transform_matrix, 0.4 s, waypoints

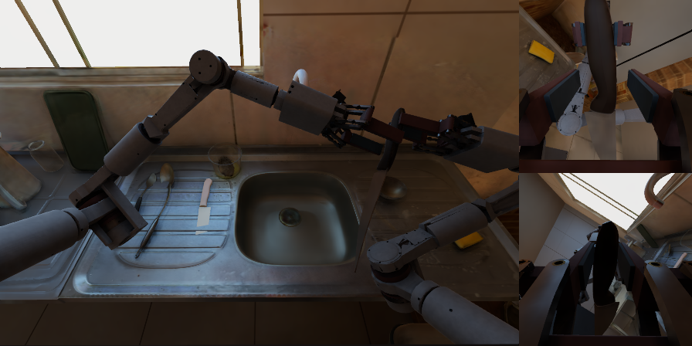R 481 -251 388, 24 95 19, 51 4 -86, 28. L 449 -216 374, -32 -92 -24, -52 -5 85, 56. Base. Head 0 46. Camera 113 0 648, 70 1 -72, 0 -100 -1
right matrix: 0.823 0.512 0.245 0.481 -0.310 0.044 0.950 -0.251 0.475 -0.858 0.195 0.388; gripper: 0.028
left matrix: 0.793 -0.522 -0.315 0.449 -0.396 -0.047 -0.917 -0.216 0.464 0.852 -0.244 0.374; gripper: 0.056
base: 0.000 0.000 0.000
head: 0.000 0.799

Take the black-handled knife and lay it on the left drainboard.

right matrix: 0.825 0.506 0.251 0.481 -0.309 0.032 0.950 -0.251 0.473 -0.862 0.183 0.388; gripper: 0.000
left matrix: 0.796 -0.519 -0.310 0.447 -0.392 -0.053 -0.918 -0.220 0.460 0.853 -0.246 0.374; gripper: 0.053
base: 0.000 0.000 0.001
head: 0.000 0.798
